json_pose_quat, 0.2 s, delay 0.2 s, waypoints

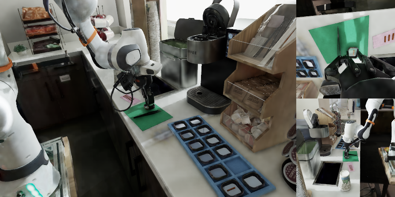R 489 135 18, 12 -2 -99, 14 99 0, 41. Camera 193 -551 468, 34 80 -49, 89 -44 -9
{"arm": {"position": [0.489, 0.135, 0.018], "rotation": [0.061, 0.069, 0.996, -0.004], "gripper": 0.041}}

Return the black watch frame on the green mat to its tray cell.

{"arm": {"position": [0.489, 0.135, 0.028], "rotation": [0.061, 0.068, 0.996, -0.007], "gripper": 0.001}}
